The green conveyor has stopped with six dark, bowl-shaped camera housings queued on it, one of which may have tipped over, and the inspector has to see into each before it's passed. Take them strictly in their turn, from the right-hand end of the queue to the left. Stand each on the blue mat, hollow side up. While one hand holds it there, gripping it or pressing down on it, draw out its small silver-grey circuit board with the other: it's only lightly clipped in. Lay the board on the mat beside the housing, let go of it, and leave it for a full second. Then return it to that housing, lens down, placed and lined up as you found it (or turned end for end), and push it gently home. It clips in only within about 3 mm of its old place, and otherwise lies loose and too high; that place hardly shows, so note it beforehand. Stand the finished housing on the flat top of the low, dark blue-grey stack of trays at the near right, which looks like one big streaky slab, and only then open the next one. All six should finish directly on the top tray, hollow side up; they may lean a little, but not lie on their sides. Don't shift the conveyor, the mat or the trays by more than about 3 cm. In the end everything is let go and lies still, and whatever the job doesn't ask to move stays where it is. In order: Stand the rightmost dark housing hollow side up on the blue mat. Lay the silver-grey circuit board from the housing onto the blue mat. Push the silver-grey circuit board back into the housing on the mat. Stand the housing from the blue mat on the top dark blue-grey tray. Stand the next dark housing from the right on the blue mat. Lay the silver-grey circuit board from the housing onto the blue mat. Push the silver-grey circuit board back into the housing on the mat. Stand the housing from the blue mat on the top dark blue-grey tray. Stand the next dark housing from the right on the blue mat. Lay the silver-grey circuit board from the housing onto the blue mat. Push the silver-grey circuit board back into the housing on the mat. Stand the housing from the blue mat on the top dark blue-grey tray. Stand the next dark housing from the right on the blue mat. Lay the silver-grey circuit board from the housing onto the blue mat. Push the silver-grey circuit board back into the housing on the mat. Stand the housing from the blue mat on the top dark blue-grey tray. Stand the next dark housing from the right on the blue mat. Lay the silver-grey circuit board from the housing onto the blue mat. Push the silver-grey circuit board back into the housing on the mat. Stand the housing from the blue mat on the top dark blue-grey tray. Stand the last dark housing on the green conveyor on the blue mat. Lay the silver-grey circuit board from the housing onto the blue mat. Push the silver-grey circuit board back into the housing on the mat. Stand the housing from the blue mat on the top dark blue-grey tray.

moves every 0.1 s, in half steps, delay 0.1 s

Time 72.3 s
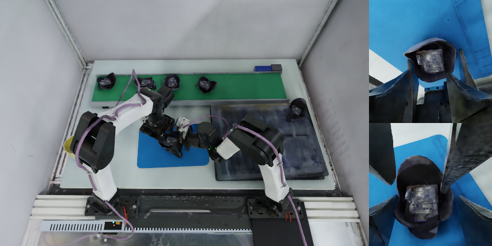C560 R480731362408524531533504594084 L479722361498600502547499588052

R494502495 L502498503500492500500
R494502495 L502498503500482500500
R494502495 L502498506500474500500
R494502495 L502498506500470500500
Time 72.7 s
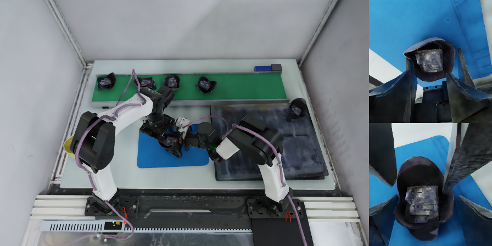C560 R479731362408523530532503595084 L479722361498600502543499590052

R496502498503498500478 L501498504500476500500
R498500501503500500478 L500498503500484500500
R500500503501500502484 L500498503500490500500
R501500502500500500487 L500500500500494500500
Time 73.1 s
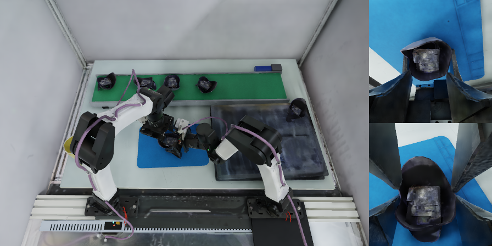C560 R479732362407523530531502595076 L479721362498600502535499594052

R500500500500500500487
R500500500500500500487
R503506500498500497490
R502512499498500494490
